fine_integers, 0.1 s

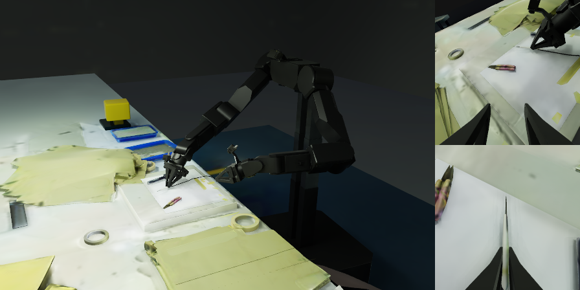R 641 97 48, 57 41 -71, 58 -81 -1, 7. L 485 314 149, 77 -48 -42, -60 -78 -20, 40. Camera 1006 1677 819, -33 -88 -34, -94 35 0
64080,9709,4800,-25745,-8272,-10560,700,48471,31406,14945,23110,-9576,15804,3998

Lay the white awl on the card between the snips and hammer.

64080,9709,4801,-25745,-8273,-10560,3056,48447,31377,14957,23122,-9580,15797,4110
